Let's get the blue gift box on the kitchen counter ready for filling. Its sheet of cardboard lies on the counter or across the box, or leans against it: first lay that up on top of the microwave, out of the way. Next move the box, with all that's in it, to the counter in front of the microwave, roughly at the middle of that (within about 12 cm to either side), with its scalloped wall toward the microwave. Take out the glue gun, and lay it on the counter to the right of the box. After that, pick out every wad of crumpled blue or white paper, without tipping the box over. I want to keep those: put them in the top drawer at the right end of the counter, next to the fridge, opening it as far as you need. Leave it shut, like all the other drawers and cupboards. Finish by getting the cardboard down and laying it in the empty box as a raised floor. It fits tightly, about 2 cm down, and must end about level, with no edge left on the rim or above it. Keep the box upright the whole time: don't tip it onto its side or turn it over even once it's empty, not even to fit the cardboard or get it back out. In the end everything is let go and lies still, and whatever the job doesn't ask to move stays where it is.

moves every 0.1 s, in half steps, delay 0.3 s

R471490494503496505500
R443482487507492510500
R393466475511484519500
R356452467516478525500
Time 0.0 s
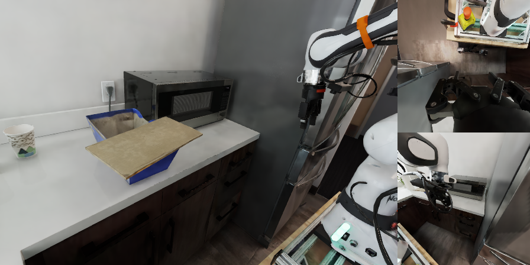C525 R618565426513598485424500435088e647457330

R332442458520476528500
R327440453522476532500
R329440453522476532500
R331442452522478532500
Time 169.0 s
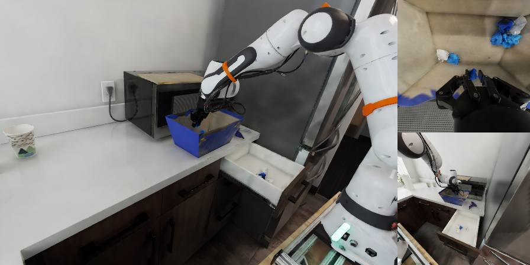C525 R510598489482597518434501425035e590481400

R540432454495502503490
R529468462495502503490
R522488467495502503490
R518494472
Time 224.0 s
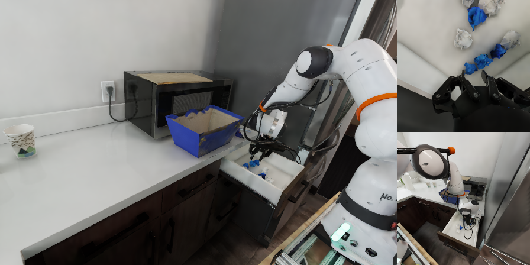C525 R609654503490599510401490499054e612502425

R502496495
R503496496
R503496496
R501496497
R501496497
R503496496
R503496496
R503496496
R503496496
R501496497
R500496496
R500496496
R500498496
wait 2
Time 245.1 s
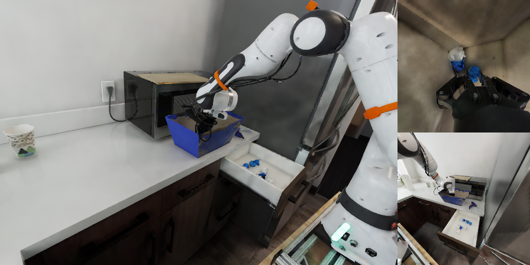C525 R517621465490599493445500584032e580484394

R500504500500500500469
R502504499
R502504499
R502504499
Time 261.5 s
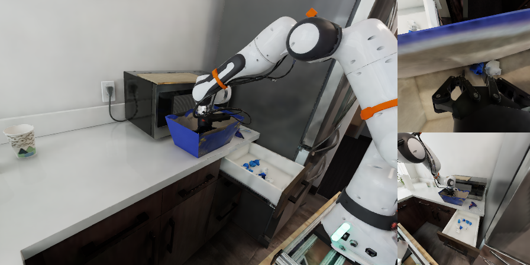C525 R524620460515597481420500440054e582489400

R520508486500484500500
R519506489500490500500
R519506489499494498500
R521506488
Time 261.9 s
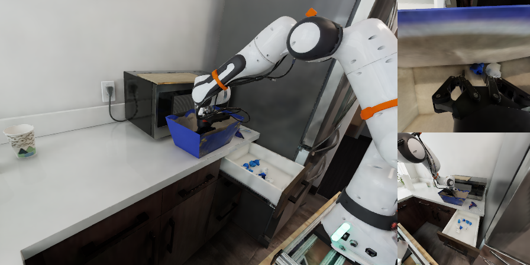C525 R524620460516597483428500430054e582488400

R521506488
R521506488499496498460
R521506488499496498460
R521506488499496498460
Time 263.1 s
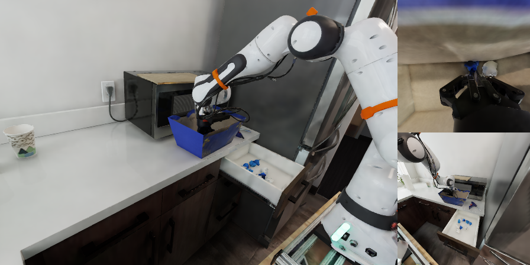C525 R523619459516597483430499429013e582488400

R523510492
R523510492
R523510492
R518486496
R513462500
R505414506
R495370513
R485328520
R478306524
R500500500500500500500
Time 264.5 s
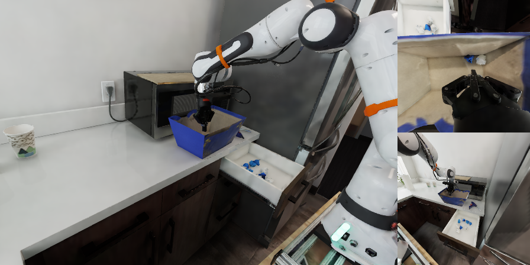C525 R520598463515597483430499429000e585482397

R494488505
R494488505
R495488504
R498492501
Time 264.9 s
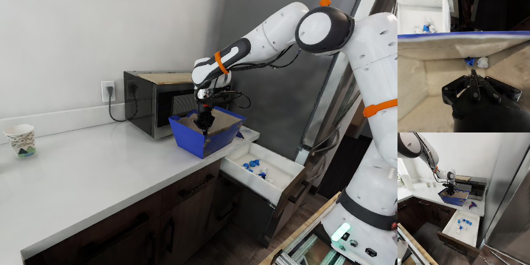C525 R522602462517597482430499429000e585483398

R499494498
R501496497
R503496496
R503498496
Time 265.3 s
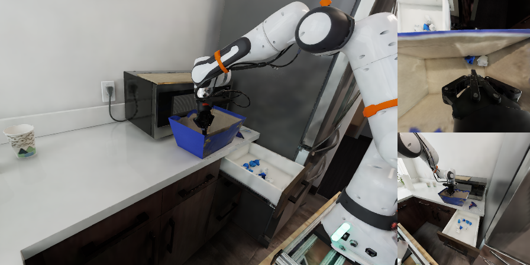C525 R521601463516597483430499429000e585483398

R503498496
R503500496
R503500496
R513512490500496500540
R520526482500494500540
R528538476500490500540
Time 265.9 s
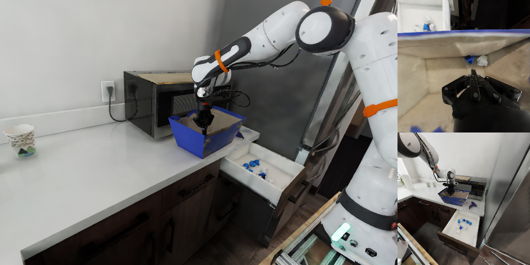C525 R521601463516597483430499429000e585483398

R532546474500488500539
R533544476503486501529
R531542476503486501520
R523526483502490504512
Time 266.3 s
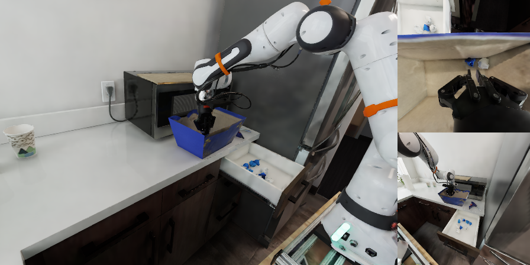C525 R523605461518597483432500427030e585483397

R515512489502492504500
R508500494502494504500
R504496498
R502496499
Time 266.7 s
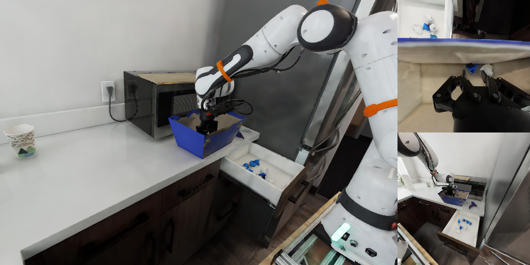C525 R527611458519597484435500424051e585482397

hold
hold
hold
hold
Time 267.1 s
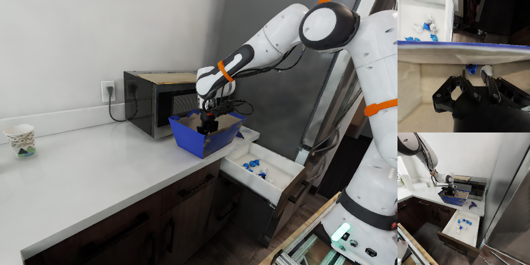C525 R527610458518597485436500423051e586481396

hold
hold
hold
R504512498
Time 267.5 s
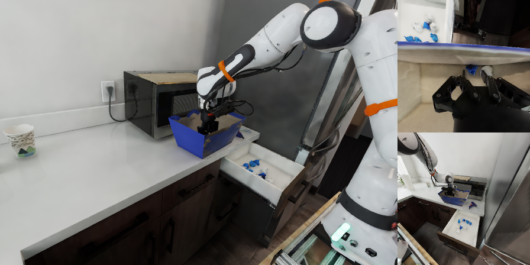C525 R527611458518597485437500423051e586481396

R506522495
R507532492
R507538492
R506542495
R505544497
R504546498
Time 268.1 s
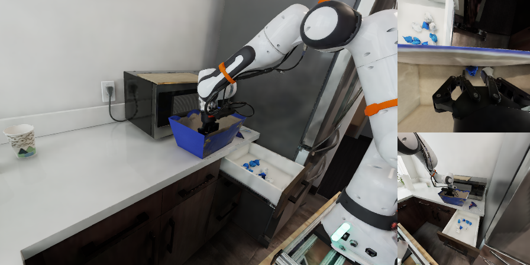C525 R529613456517597485437500423051e586481396

R503546501
R499536503
R498526505
R496520506
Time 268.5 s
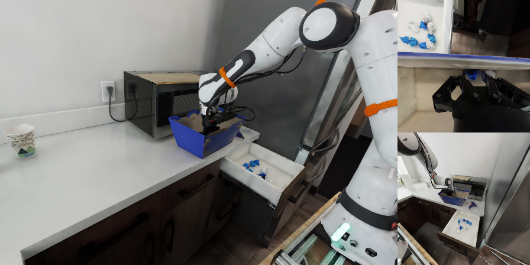C525 R530618455517597486437500423051e585481397

R496516506
R496514506499502498460
R495510504499502498460
R494506505499502498460
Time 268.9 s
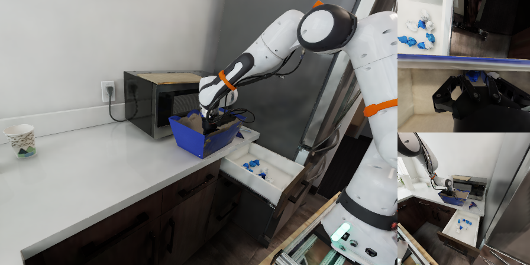C525 R530620455517597486437500423051e585482397

R495502504499502498461
R497502504499502498461
R498502501499502498461
hold
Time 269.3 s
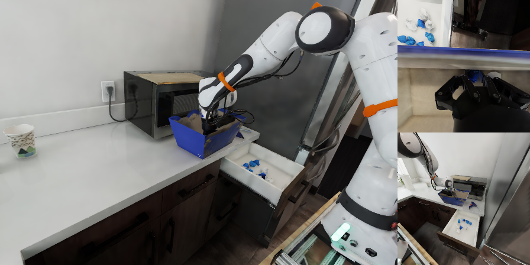C525 R530621455517597486437500423039e584483398

hold
hold
hold
R496478502
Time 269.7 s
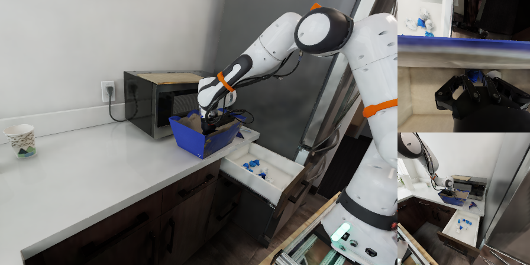C525 R529621456518597485437500423039e584484398

R492454506
R484410512
R479370517
R475330518
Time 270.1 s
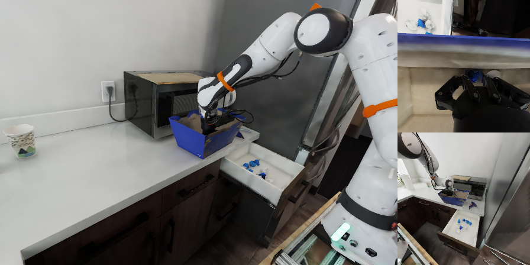C525 R529620456518597485436500423039e584484398

R475304516
R474298515
R475304512
R480342505
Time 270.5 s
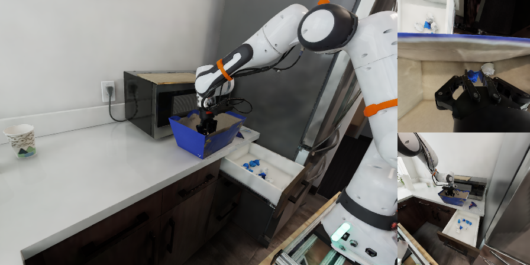C525 R525606460518597485436500423039e586481396

R483378501
R491428495
R497462493
R499480489
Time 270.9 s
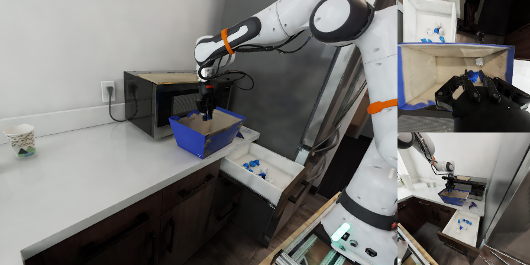C525 R521579464518597485436500423039e589476393

R501486488
R501486488
R500486491
R501486493
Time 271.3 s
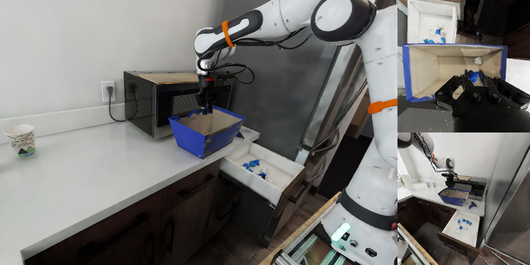C525 R520574465518597485436500423039e589476393

R502488495
R505492496
R504496498
R503500496
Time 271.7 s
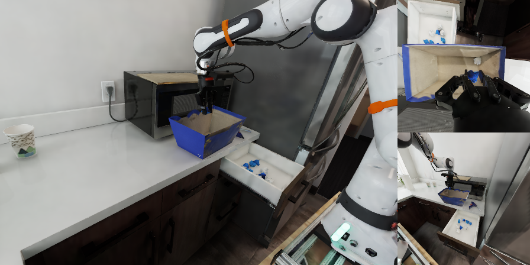C525 R520573464518597485436500423039e589475392

R503502496
R502504495
R502504495
R503502496
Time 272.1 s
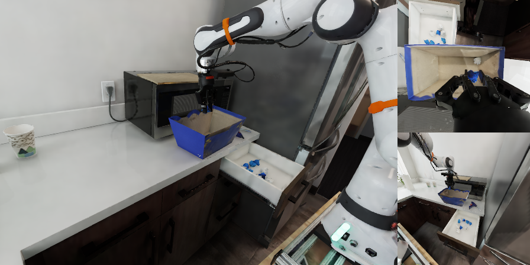C525 R520572464518597485436500423039e589475392

R501502497
hold
hold
hold
hold
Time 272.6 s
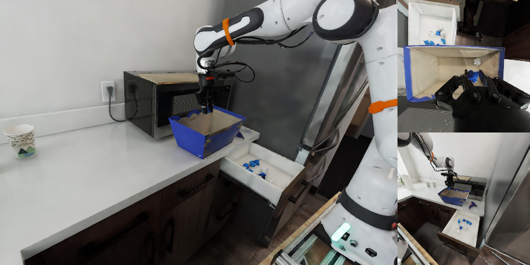C525 R521572463518597485436500423039e590475392

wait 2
R524494513
R549486523
R595472541502500504490
R631462553
R653458560503498505490
